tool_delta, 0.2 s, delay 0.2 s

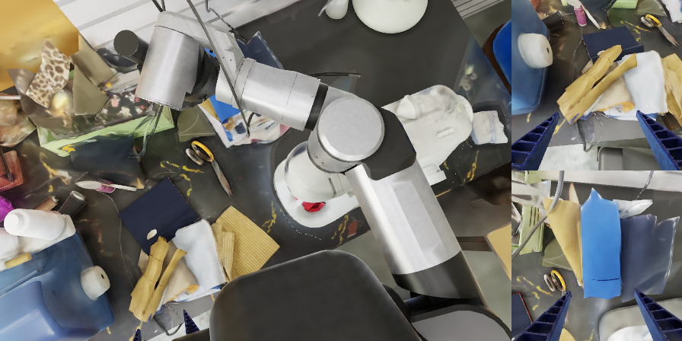R -82 763 317, 8 95 30, 87 -21 45, 84. L -200 862 -171, -29 63 72, 93 0 37, 103. Camera 974, 0 98 18, 100 0 0

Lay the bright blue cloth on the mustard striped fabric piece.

R499500551500499500499 L500500500500500500501
